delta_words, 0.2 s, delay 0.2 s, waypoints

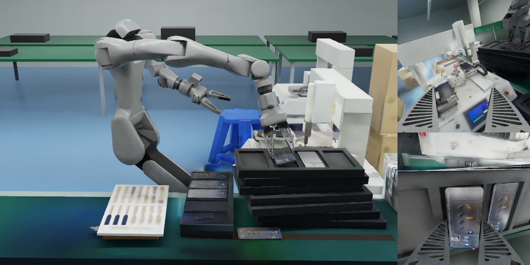R 327 661 1582, 27 91 -33, 96 -27 2, 71. L 123 615 2071, 88 35 -32, -42 27 -87, 119. Camera 922, 0 34 94, 100 0 0

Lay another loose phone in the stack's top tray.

R down 2 away 2 tipaway 1 close 11
